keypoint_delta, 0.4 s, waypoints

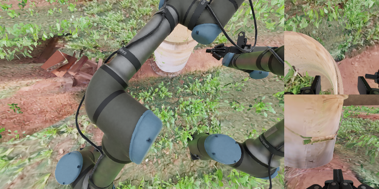R 420 620 554, -89 27 37, 39 0 92, 0. L 298 432 545, 14 83 54, 97 -2 -23, 60. Camera 775, -3 93 37, 100 3 0

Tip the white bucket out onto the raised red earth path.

R500500500502500504498500496 L501522496490499502509499497
